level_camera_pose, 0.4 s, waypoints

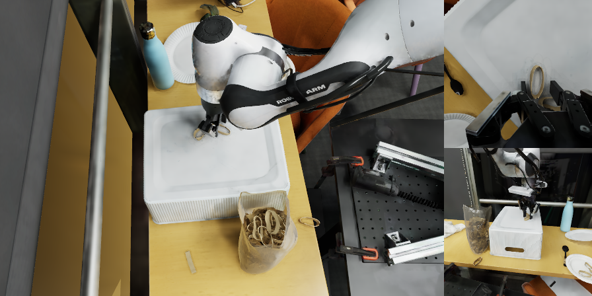R -17 814 465, 1 100 0, -48 0 -88, 44. Camera 985, -1 90 44, 100 1 0
R496703366501600500452500412044

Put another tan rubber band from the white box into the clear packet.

R497704366500600500452500412039
